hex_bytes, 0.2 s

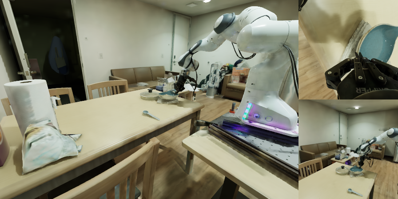R 252 344 1162, -39 87 -30, -81 -47 -34, 5. Camera 406, 0 33 94, 100 0 0

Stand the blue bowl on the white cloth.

8037F880B80180D8058B0
